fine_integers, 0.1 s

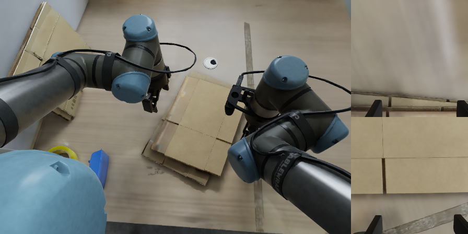R 435 -127 67, 1 4 -100, 97 -25 0, 88. L 509 161 64, -2 -5 -100, 97 -25 0, 88. Camera 130 27 765, 42 10 -90, 15 -99 -4
43468,-12652,6737,-24647,-19029,-514,8760,50917,16110,6439,24563,19043,-722,8760

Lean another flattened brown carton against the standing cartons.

43185,-12692,4056,-24660,-19025,-478,8756,50633,16051,3914,24564,19027,-739,8760
